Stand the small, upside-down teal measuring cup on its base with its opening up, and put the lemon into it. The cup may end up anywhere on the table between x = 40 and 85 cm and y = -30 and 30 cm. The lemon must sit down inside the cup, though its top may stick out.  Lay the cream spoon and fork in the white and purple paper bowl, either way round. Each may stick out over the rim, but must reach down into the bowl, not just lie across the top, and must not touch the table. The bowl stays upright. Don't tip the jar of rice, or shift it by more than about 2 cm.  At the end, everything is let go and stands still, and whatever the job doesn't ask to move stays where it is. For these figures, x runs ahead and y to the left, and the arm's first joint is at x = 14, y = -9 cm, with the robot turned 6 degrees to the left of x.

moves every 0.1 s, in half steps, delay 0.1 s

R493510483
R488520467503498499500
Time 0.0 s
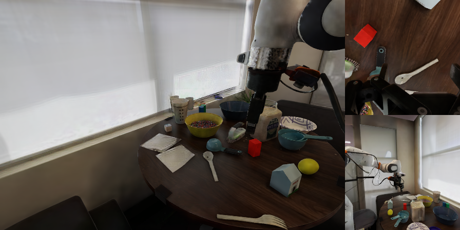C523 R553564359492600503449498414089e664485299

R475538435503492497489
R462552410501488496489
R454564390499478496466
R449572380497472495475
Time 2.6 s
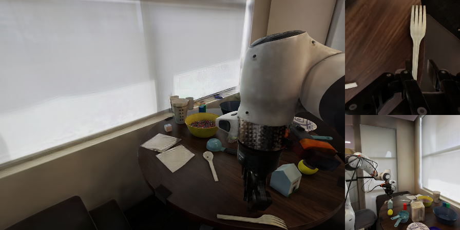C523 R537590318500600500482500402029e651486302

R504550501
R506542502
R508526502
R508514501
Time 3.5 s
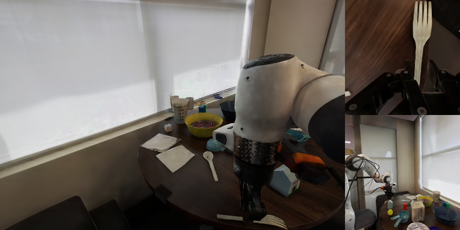C523 R536598318501600500482500402029e647486304

R508502501
R506500500
R504496501
R504494501
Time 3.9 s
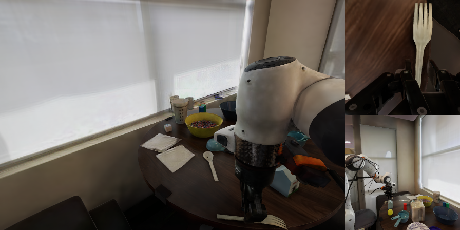C523 R537599318501600500481500402029e647486304

R504494501
R504496501
hold
hold
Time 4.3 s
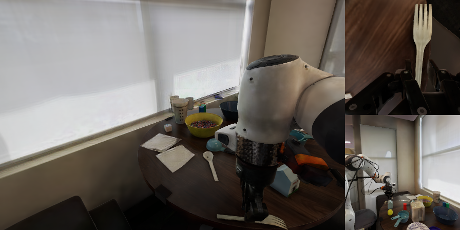C523 R538598319500600500481500402029e648486304

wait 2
R498506499
R498510499
R498514499
R497516501
R496518501
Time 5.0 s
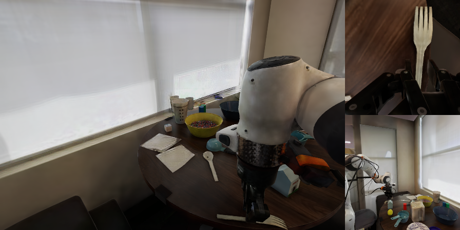C523 R538599318501600500481500402029e648486304

R494518500
R493518502
R491518501
R491518501498500499471
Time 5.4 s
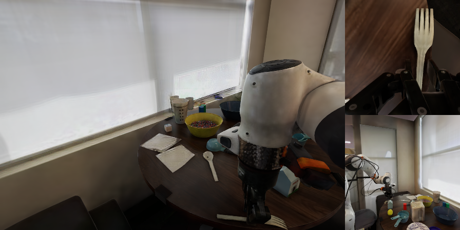C523 R539600318500600500481500402029e648486304

R489516501498500499471
R489514501498500499474
R489512501499500502484
R489512501499500502487
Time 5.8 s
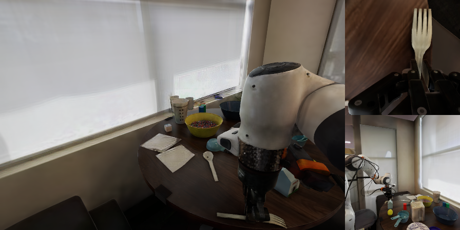C523 R539601318500600500481500402013e648486304

R491512501500500500487
R493512502498500499487
R494512500
R494512500
R494512500
R494512500
R494512500
R494512500
R494512500
R510492503
R525470506
R554442514
R582414520498502499490
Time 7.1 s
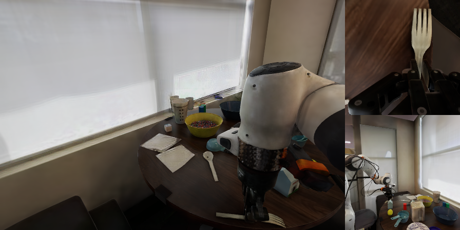C523 R539600319500600501481501402013e649486303

R615390529497504501490
R636376534498504506490
R653376542498506508490
R660382546497508510490
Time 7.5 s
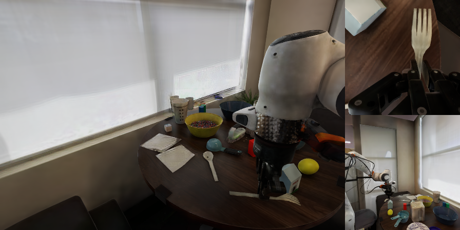C523 R550588325500600502478502403013e662486297

R662392553496510513490
R660402557497512516490
R656414564497512516490
R652424569497512516490
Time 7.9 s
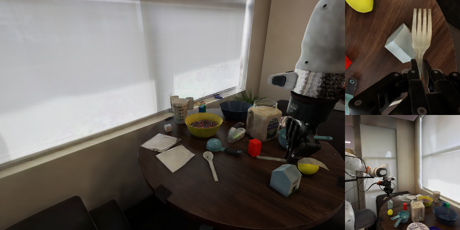C523 R571572337495600505470503405013e684490287

R648434580499512516490
R645444590501514515490
R638456600503514516490
R630464604503514516490
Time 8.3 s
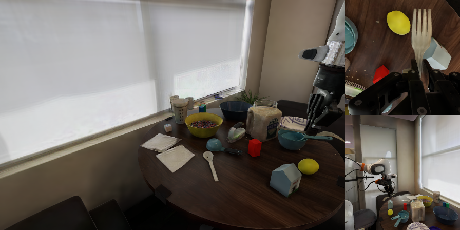C523 R593562354487599508459501409013e698498277

R621476611503512516490
R611486618504512514490
R596500630506512515490
R583510639506512515490
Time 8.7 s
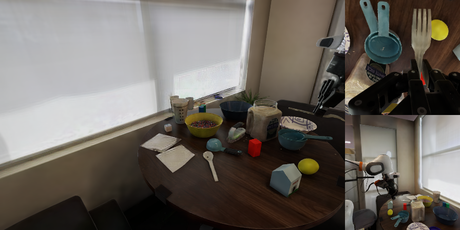C523 R611559373481597512449501414013e700501274

R566526646506512515490
R555540653504512512490
R539556656505510510490
R530566657504510508490
